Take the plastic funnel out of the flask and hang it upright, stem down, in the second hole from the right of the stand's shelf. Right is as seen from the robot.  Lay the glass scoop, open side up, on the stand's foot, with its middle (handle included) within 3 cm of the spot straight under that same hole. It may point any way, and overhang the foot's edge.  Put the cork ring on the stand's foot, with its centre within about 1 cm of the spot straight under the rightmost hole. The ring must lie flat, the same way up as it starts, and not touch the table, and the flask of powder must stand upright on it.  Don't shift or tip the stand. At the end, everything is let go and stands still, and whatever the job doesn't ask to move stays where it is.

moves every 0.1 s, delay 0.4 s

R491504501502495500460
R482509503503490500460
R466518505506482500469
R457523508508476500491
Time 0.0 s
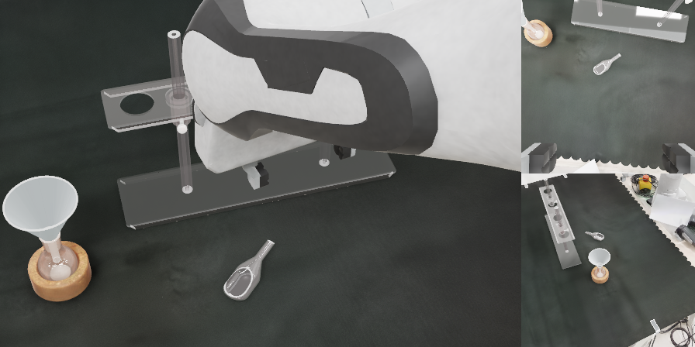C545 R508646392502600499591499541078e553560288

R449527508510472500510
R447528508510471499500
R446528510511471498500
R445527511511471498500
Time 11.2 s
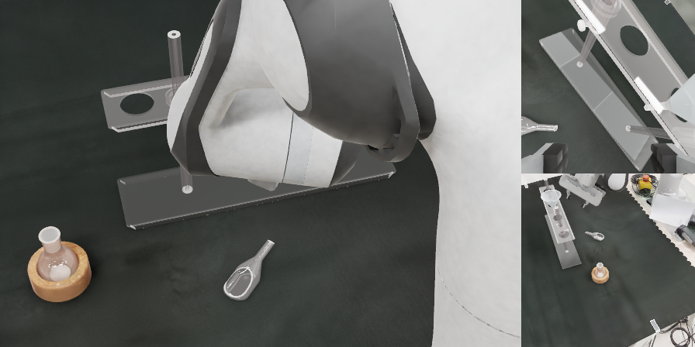C545 R505679439494589545546462580060e521560340

R487520480504531509500
R488520479504531509500
R487520480504531509500
R487520481505531509500
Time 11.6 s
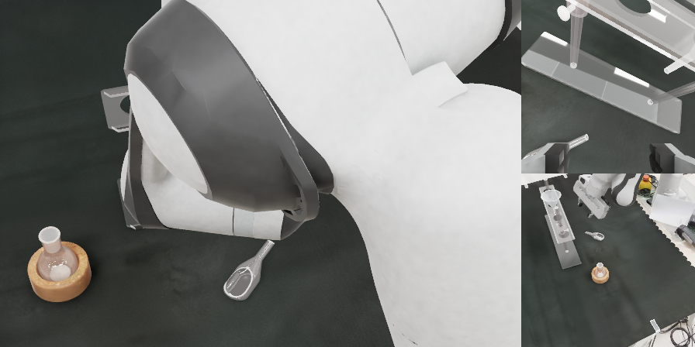C545 R500688431504589545582471550059e505565336

R486521481505531509500
R487520480505531509500
R487517482504528508500e464542444
R488515484504525507500
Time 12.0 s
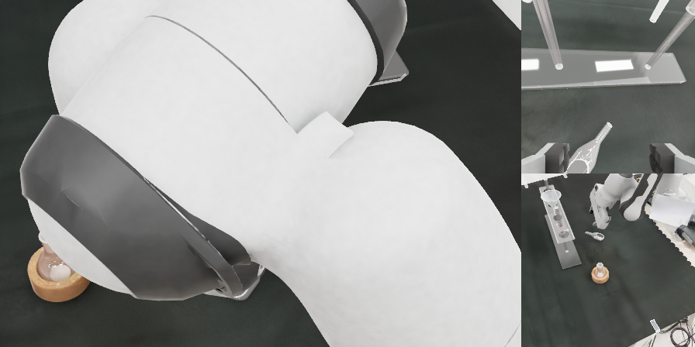C545 R496696422513588546598483506059e491573329

R493511489503518505500
R495506495501512503500
R497500500500506502500
R497499502
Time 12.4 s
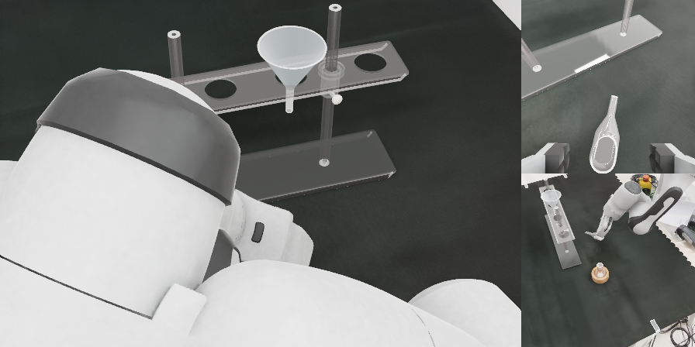C545 R491705413522587545593496463059e475587313

R498499501
hold
hold
hold
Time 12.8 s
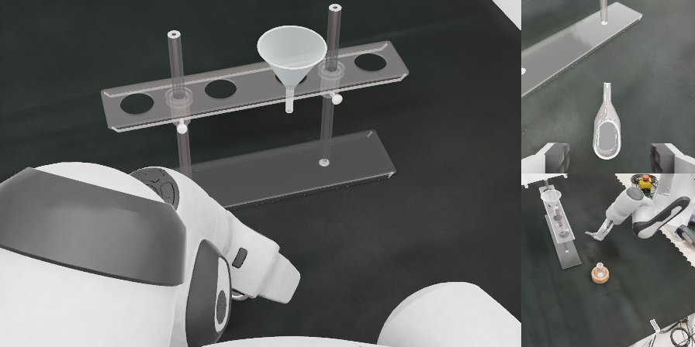C545 R489707411525587543586500449059e471594305

R500506504
R502514506
R505523510
R506527513
R505527513
R504525512
R502519509
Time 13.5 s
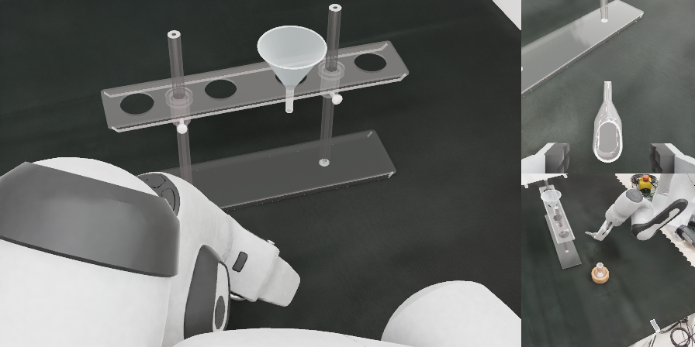C545 R490711412525587543586500449059e470596308

R501515506
R500507503501500500468e500502513
R500503501501500500468e501498509
R499499501500500500481
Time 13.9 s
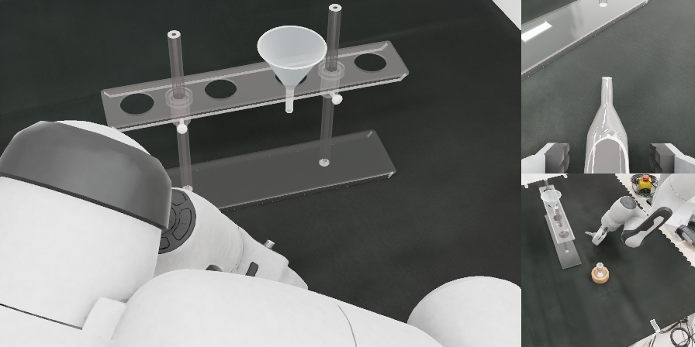C545 R492721416525587543586500449059e467601321

R499499501499499500494
R499499500500500500494
R500499500500500501494
R500490500500500500504
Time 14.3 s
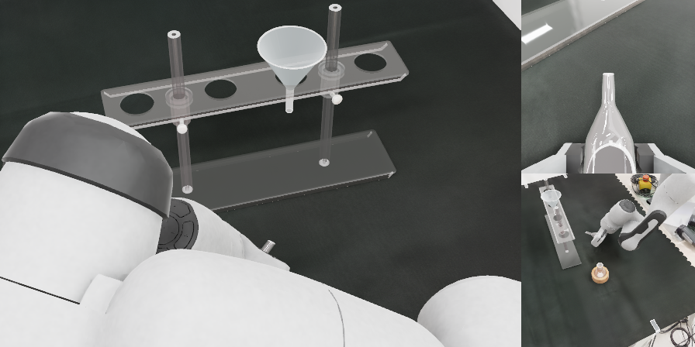C545 R493724417525586543586500449035e466603325

R500481500
R500475500
R500475497
R500486499
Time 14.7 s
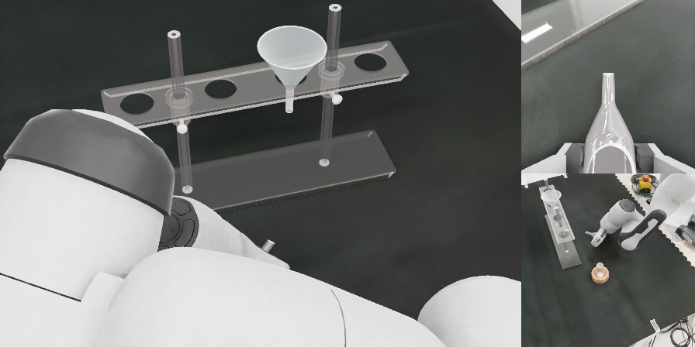C545 R492723418525587543586501449035e466602325

R501496499
R501501501
R500501502
hold
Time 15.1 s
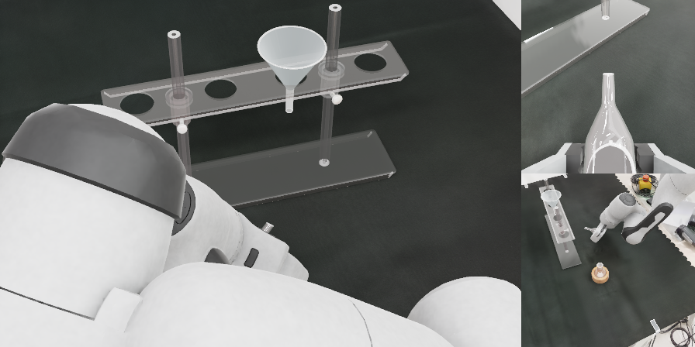C545 R492715417525586543586500449035e469597320

hold
hold
hold
hold
R504500504500494500500
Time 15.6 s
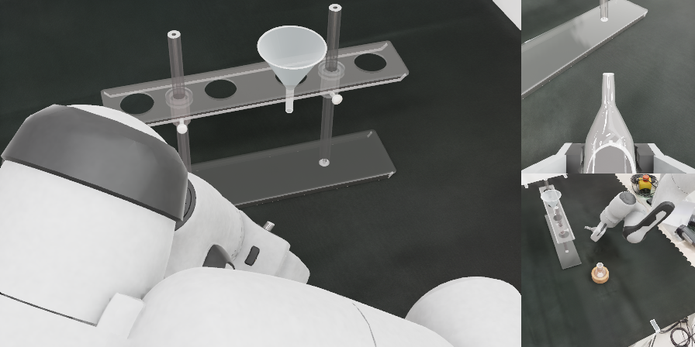C545 R492714417525587543586500449035e469596319

R506500507500491501500
R507498508500493502500
R512499509498490501500e495509500
R507501505500486500500
R510500509502479501500
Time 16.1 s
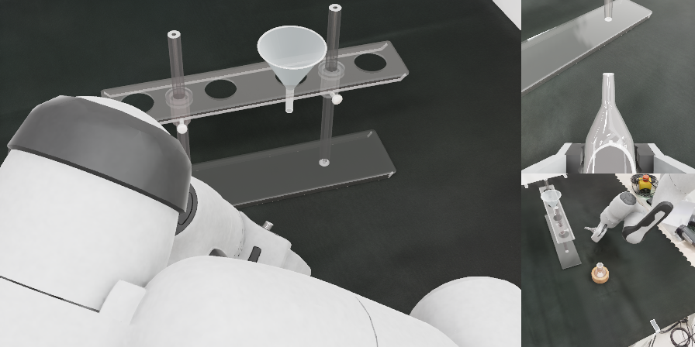C545 R493715418524586544589499454035e469596321

R516498519502471501500
R529498524501467502500
R528498523500468502500
R522498520500469501500
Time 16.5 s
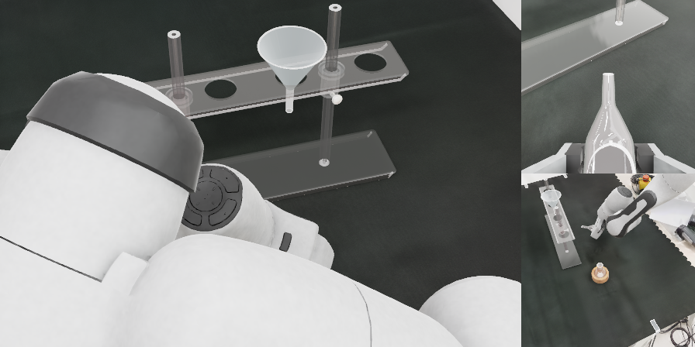C545 R497715421516587547595499470035e469598325

R516498515501476501500
R513499512501483502500
R504499504501492501500
R499498501
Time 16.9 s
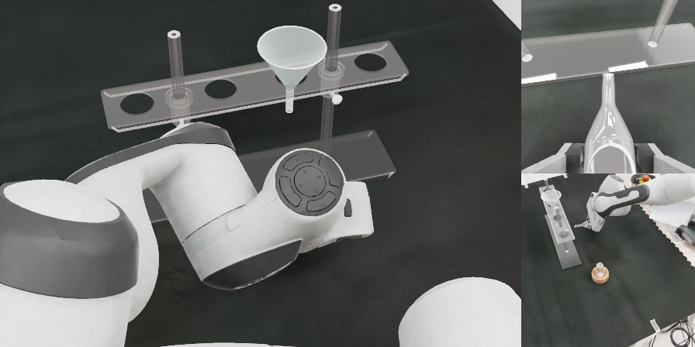C545 R507714429493587549599500515035e462612319

R496498499
R498499499
hold
hold
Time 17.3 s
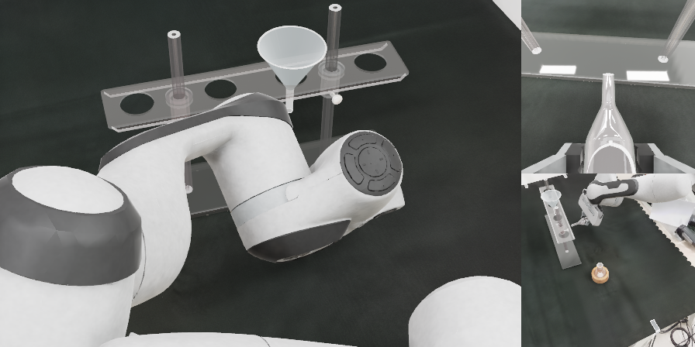C545 R512714433482587547594501535035e462615326

hold
hold
R498500508
R498500517
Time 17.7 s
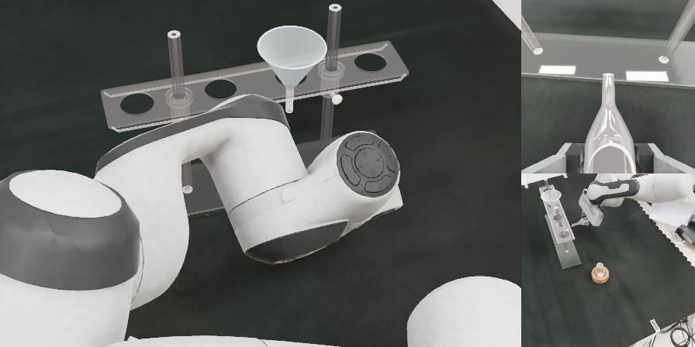C545 R512714433483586547594500534035e462615325

R498500533
R499501543
R498501549
R498502548
R497505535
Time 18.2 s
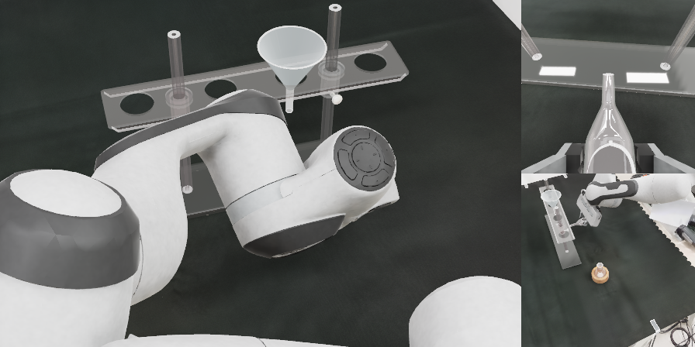C545 R511714437482586548594500535035e462617328

R497509524e506507522
R497515513e504506515
R496518511
R498514507
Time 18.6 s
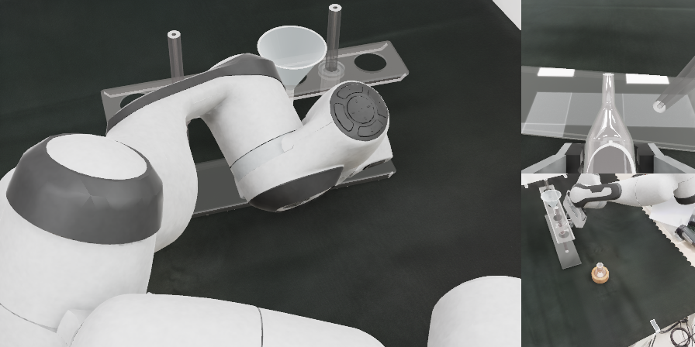C545 R511714456482586548594500535035e464622341

R500508503
R500501501
hold
hold
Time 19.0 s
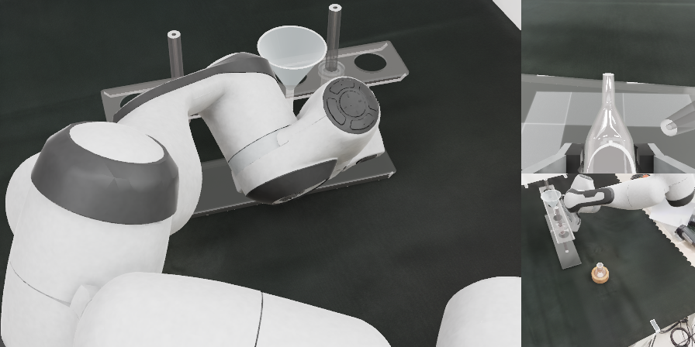C545 R510720461482586547594501535035e465625347

hold
R500500501500500500519
R500500501500500500519
R500500500500500500515
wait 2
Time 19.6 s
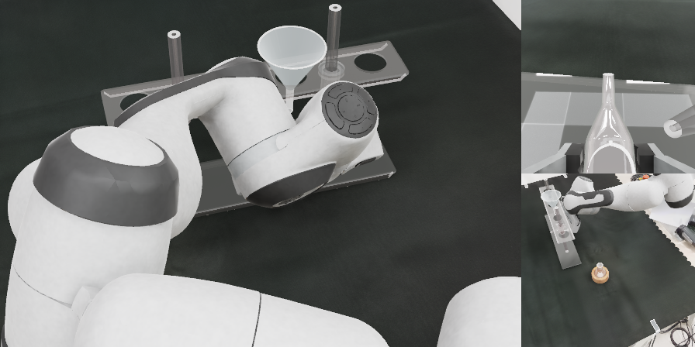C545 R510721462482586547594500535036e465626347

hold
hold
hold
hold
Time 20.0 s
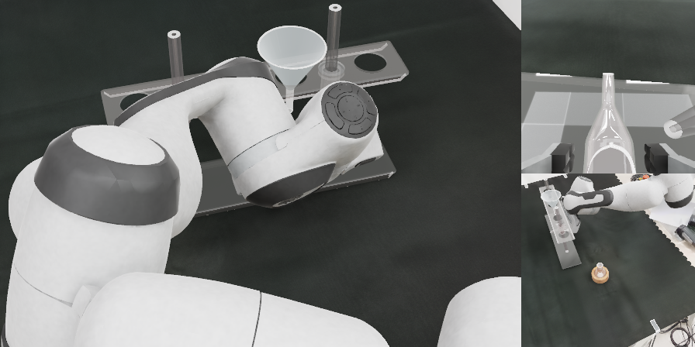C545 R510721462482586547594500535052e466626347

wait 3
R503495492
R507491483
R509483470500499500500
R507480463500497501500
R489485461500490502526
R472491462500484503526e500474472
R454498466501478503515e501478473
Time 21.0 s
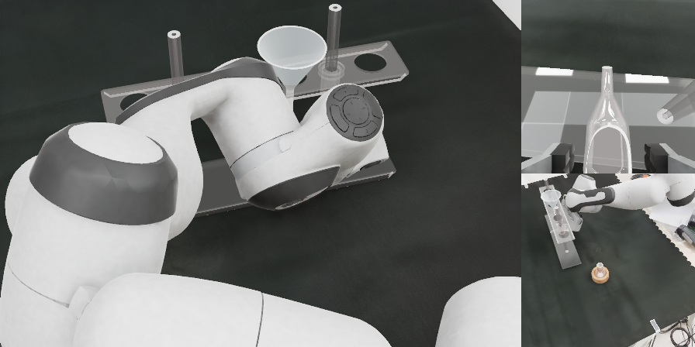C545 R511719457483587547594500535052e465623345

R449501467501475504500
R446503468502475505500
R448504468503476505500
R446502467505476506500
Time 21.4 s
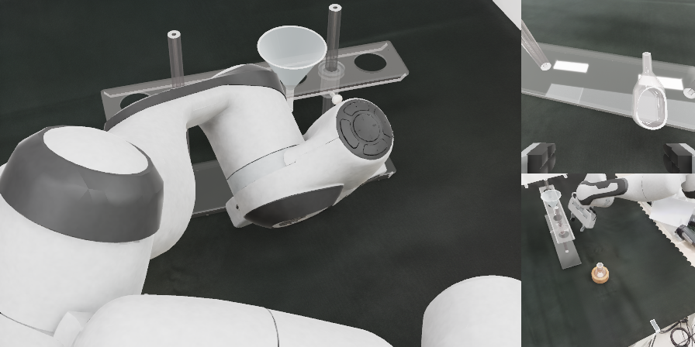C545 R504714442472586542586502551080e464614333

R446502467505476507500e504487483
R448503470506477507500e504488488
R448504472507477508500
R452508482505484506500
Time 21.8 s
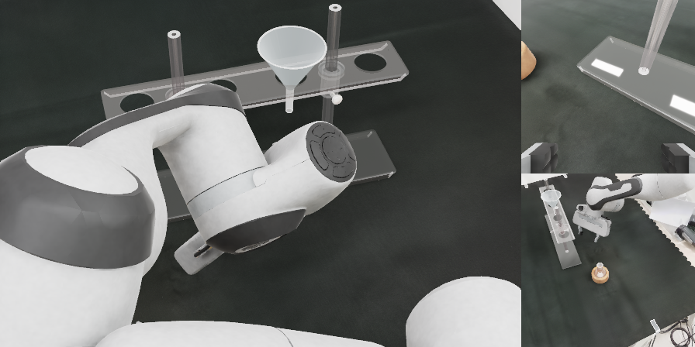C545 R480716429453583531561505579076e464608323

R456514489503490504500
R468514500502495501500
R478512505e497509506
R493506506e499502507
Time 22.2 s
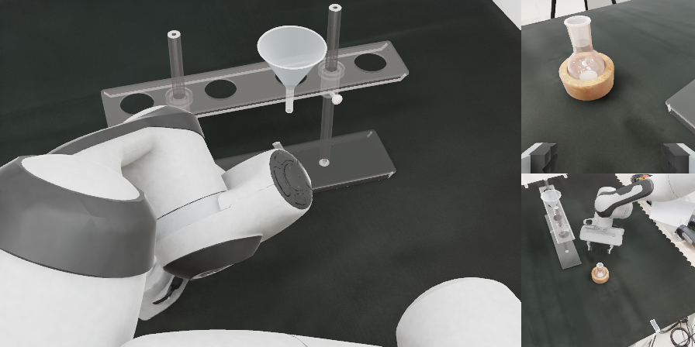C545 R458717417436575519530502595076e465605317

R497502504
hold
hold
hold
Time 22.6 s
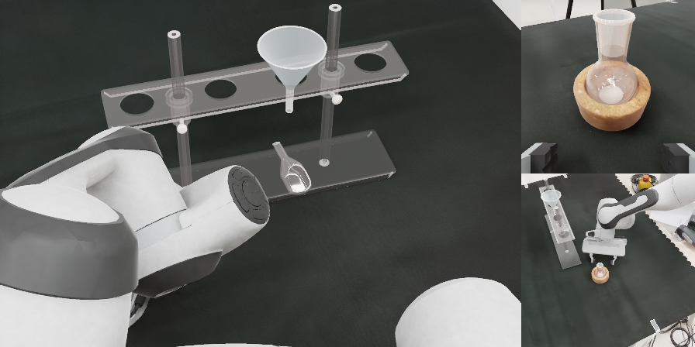C545 R446722416434573516524500597076e463610316

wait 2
R492500502
R483501503
R479503504
R482505504
R486504505
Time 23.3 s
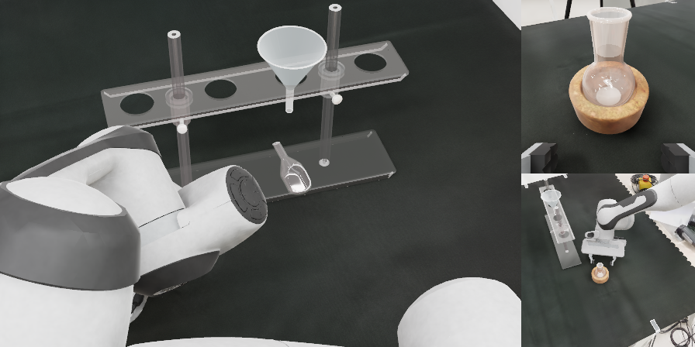C545 R445722416434573516524500597076e463610317

R487502505
R492502503
R498502501
R501502501500500499488
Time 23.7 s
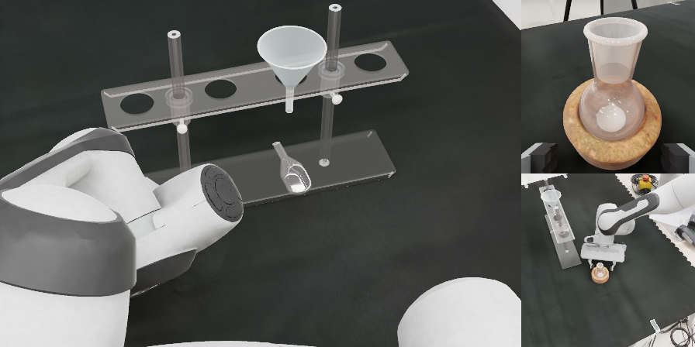C545 R438722417433573516524500597076e462611317

R501501501500500500488
R500501501500500500490
R500501501500500500491
R500501501500500500491
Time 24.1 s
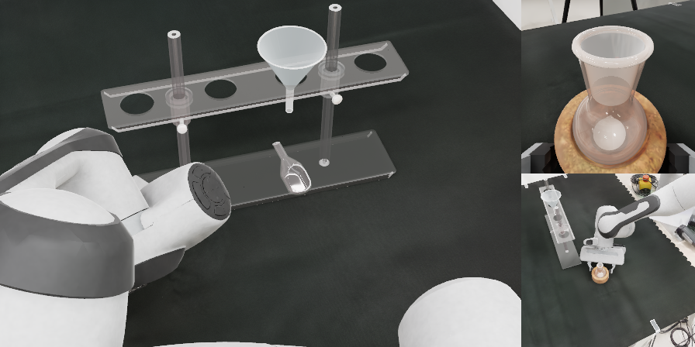C545 R435723418433573516524500597076e462612317

R500493501
R500485501
R500476500
R500473497
R501484497e506483499
R500495498e504491501
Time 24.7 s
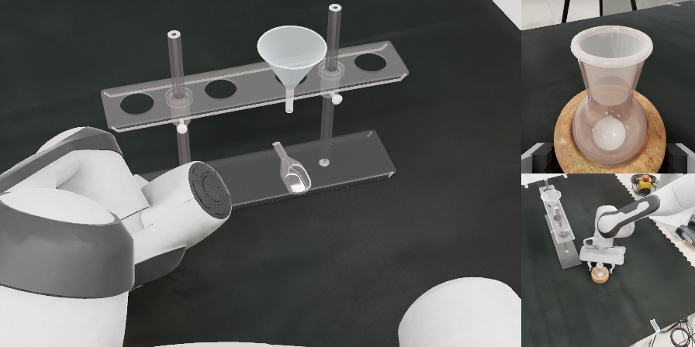C545 R435722419434573516524500597074e462611317

hold
hold
hold
hold
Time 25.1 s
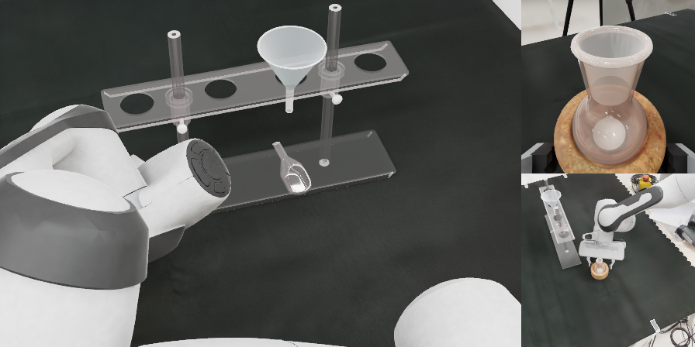C545 R435714419433573516524500597074e464606316

R508499501
R515499503500502500490
R529498506500503500490
R535498508500504501490
R547499509500505501490
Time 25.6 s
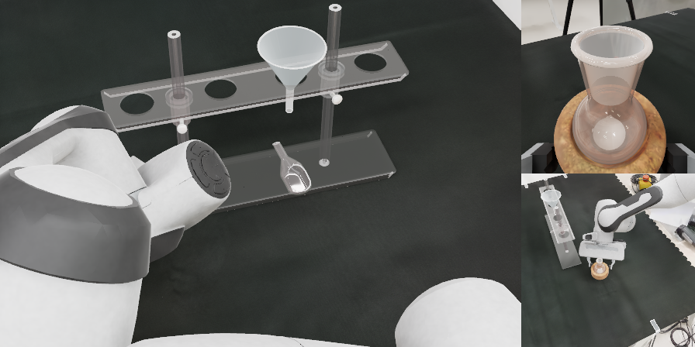C545 R435714419434573516524500597074e464606316

R553499511500506501490
R556499511500506501490e507488524
R555498511500506501490e508487528
R555499511500505501490
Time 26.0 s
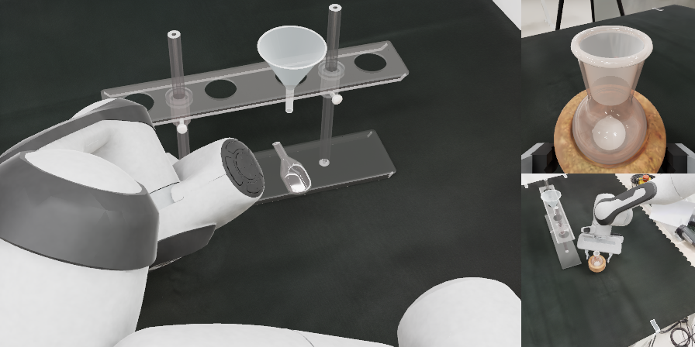C545 R448714421435573520529500596074e465604319

R556500512500505501490
R555501511500506500490
R556500512500506500490
R555499511500505500490e511498534
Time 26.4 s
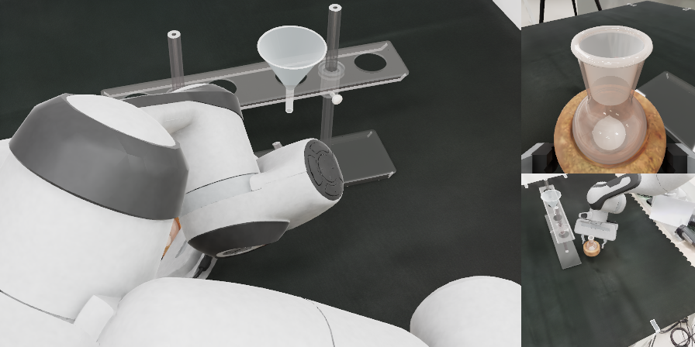C545 R471714425437573526538500592074e467601328

R556500512499505501490e514498538
R556500513499506501490
R555500512500506501490
R555501512500506500490
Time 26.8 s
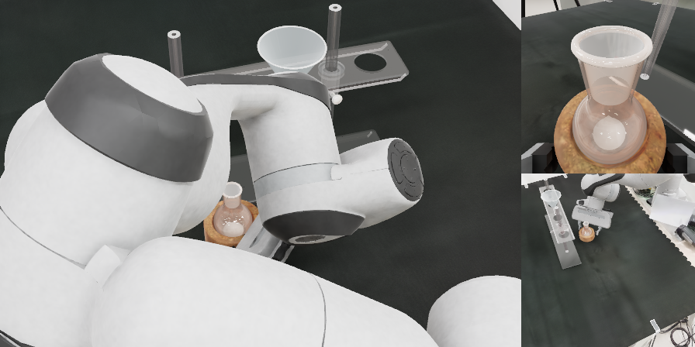C545 R495714430440573532546500589074e470601339

R555501512500505500490
R553500515500505500490e524504538
R549500516500505500490e527502537
R535500521500504501490
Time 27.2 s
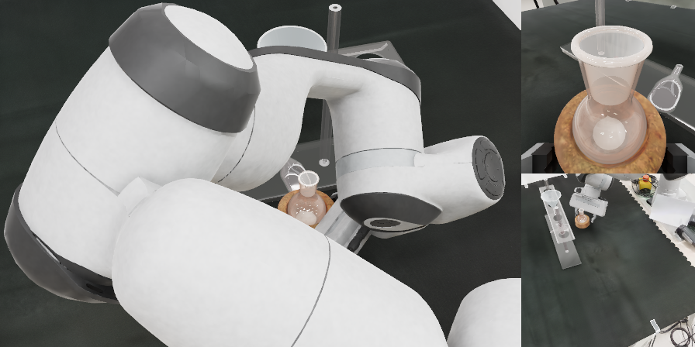C545 R519714434443573537555500584074e476602354

R523502524500503501490
R509504527
R505504528499502499490
R497502533
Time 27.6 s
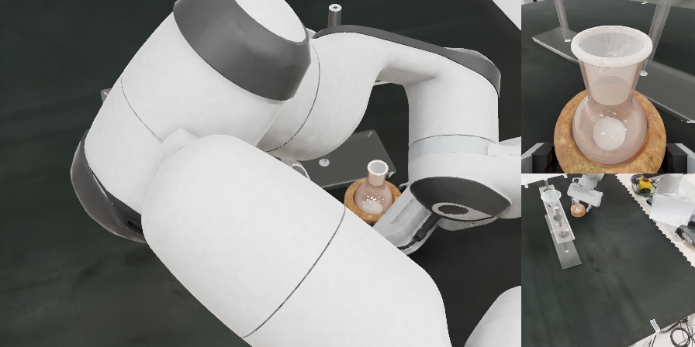C545 R541714439446573542562500579074e485605368

R492502537
R487504539e509507511
R487504540e510507512
R489503536
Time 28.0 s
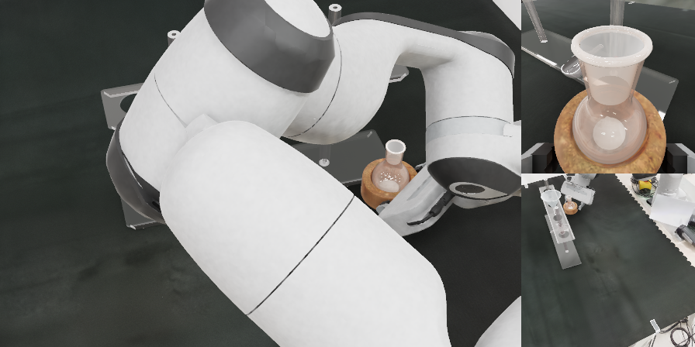C545 R545715450447573543564500577074e489609374

R489502532
R492508517
R493512507
R497511500
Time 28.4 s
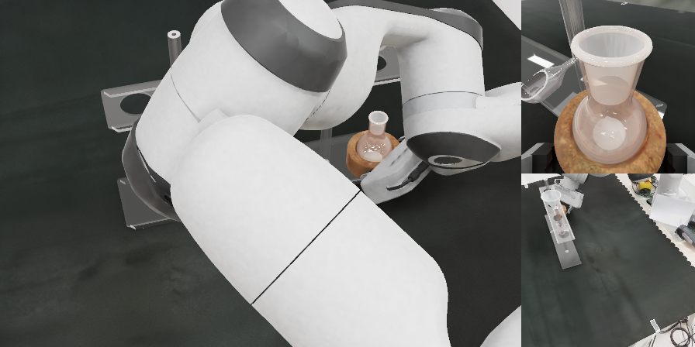C545 R541716466448573544564500577074e492612378

R499508501
R500503501
hold
hold
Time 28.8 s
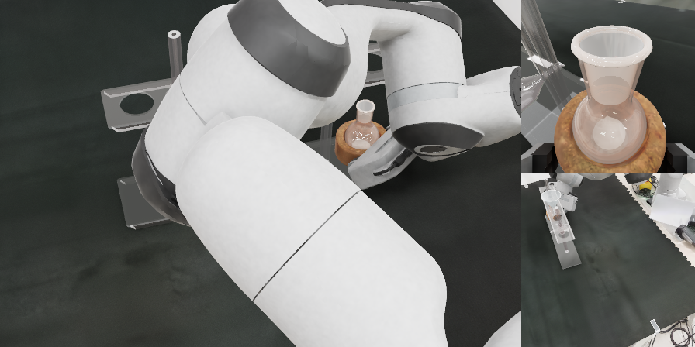C545 R538719472448573543564500577074e493616380

hold
hold
hold
R500501500500500500514
R500501500500500500505
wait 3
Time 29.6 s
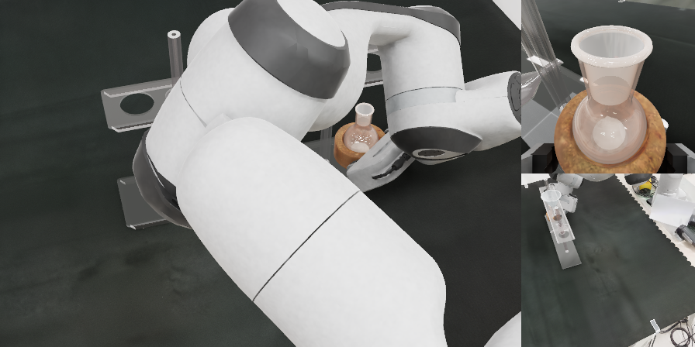C545 R538720473448573544564500577074e493617380

hold
hold
hold
hold
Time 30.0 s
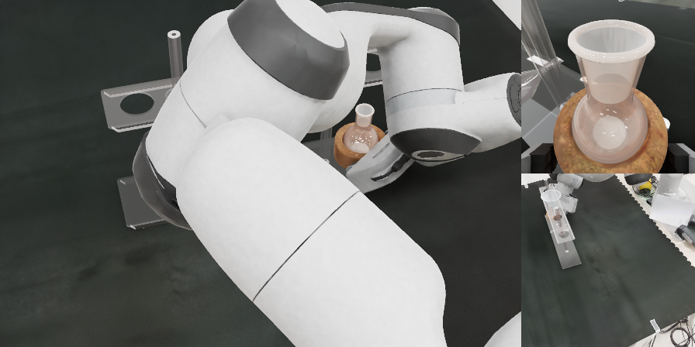C545 R538720472448573544564500577076e493617380

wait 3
R507499494
R514497488
R522490482
R525484480
R526476479
R526473478
R519478483e509478497
R512485488e507483498
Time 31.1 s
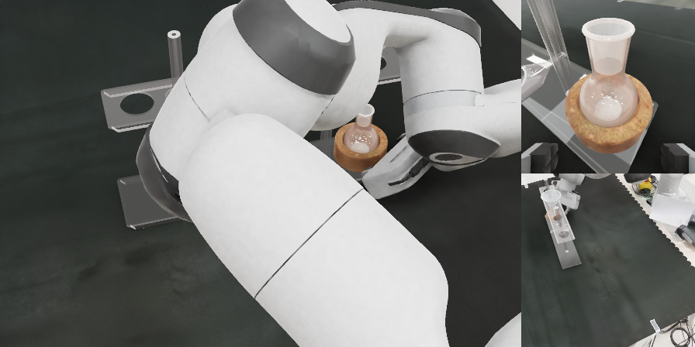C545 R544718468448573544564500577076e494614380

R503495495
hold
R499502500
hold
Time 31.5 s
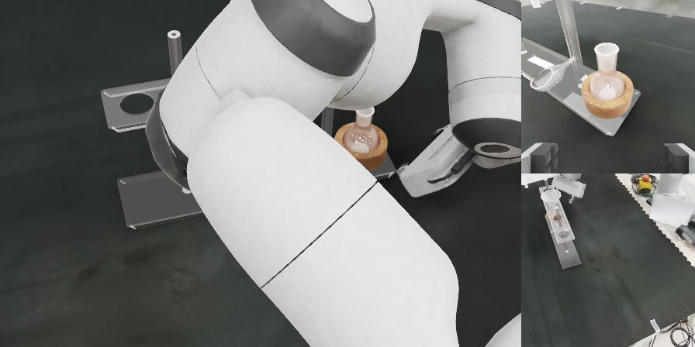C545 R553708460448573544564500577076e497607379

hold
hold
hold
hold
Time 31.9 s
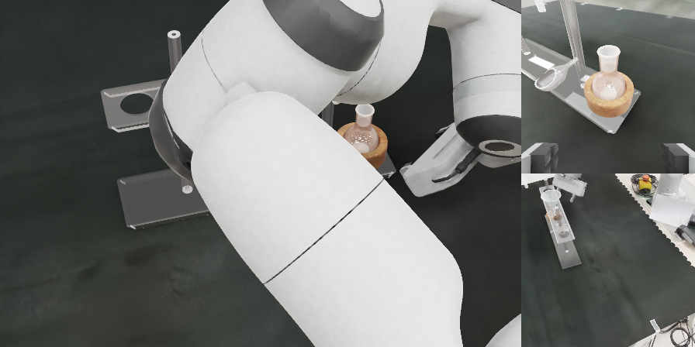C545 R554707459447573544564500577076e498605379

hold
hold
hold
hold
